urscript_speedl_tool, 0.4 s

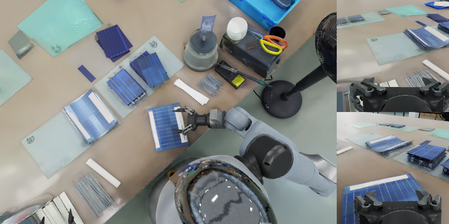R 19 1133 274, -87 48 10, 10 -1 99, 85. L -431 1064 -110, -21 57 79, 96 -2 28, 103. Camera 1176, 0 96 27, 100 0 0

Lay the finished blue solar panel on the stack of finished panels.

speedl(in_tool([-0.002, -0.021, 0.026, 0.08, -0.02, -0.04]), a=5) # right
rq_move(44) # right
speedl(in_tool([0.000, 0.000, 0.000, 0.00, 0.00, 0.00]), a=5) # left
rq_move(0) # left
